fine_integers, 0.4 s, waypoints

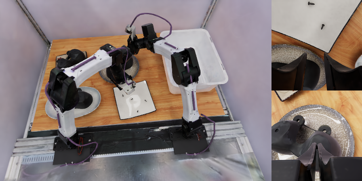R 496 -4 132, 28 88 -38, 92 -36 -16, 6. L 270 33 115, -20 -20 -96, -56 83 -5, 29. Camera -166 -18 847, 47 -3 -88, -8 -100 -1
49622,-350,13236,-18209,-11104,-10775,579,27021,3303,11455,8272,-27618,1929,2897

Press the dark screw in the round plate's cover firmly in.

49622,-350,13236,-18209,-11104,-10775,0,25260,1991,10980,6118,-27017,1081,2966
